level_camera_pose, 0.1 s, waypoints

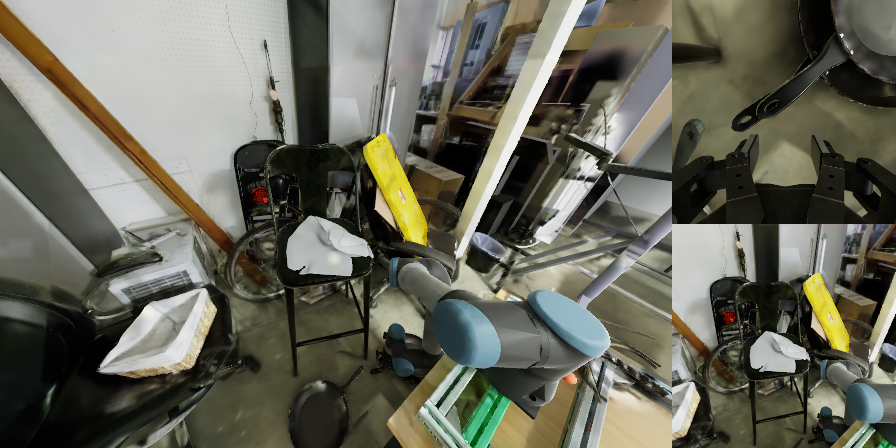R 289 1244 487, -3 99 -10, 96 0 -29, 47. Camera 1396, 1 57 82, 100 -2 0
R572811372497599490596500471047

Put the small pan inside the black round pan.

R579812380500600500566500425047
